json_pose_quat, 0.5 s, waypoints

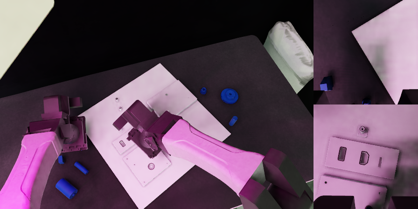R 358 -50 34, 30 17 -94, 52 -85 2, 9. L 444 172 20, 34 -6 -94, -18 -98 0, 31. Camera 144 8 757, 45 -15 -88, -31 -95 0
{"right": {"position": [0.358, -0.050, 0.034], "rotation": [0.040, -0.947, -0.267, -0.171], "gripper": 0.009}, "left": {"position": [0.444, 0.172, 0.020], "rotation": [0.013, 0.981, -0.089, 0.173], "gripper": 0.031}}

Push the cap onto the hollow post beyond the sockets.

{"right": {"position": [0.357, -0.051, 0.035], "rotation": [0.037, -0.948, -0.268, -0.165], "gripper": 0.033}, "left": {"rotation": [0.014, 0.981, -0.088, 0.173], "gripper": 0.000}}
